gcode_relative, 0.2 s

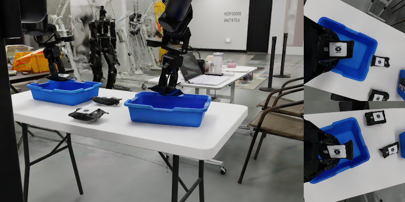R 436 -289 105, 7 21 -98, 99 -15 4, 49. L 455 317 107, 9 -20 -98, -93 -36 -1, 66. Camera -666 -821 382, 85 46 -25, 48 -88 0

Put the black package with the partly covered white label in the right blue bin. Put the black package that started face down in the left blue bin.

T1 G91 G1 X4.7 Y-15.3 Z-1.9 A0.3 B-0.2 C-0.5 S29.1
T2 G91 G1 X9.2 Y8.2 Z-5.6 A0.2 B-0.2 C0.8 S44.6
